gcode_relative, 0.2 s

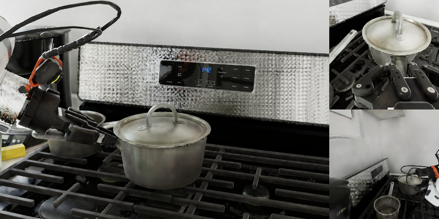R 549 -131 152, 69 -55 -47, -63 -78 0, 23. Camera 35 -647 432, 77 57 -29, 60 -80 0

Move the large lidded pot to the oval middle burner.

G91 G1 X0.4 Y0.3 Z-0.5 A0.0 B0.0 C0.0 S0.3
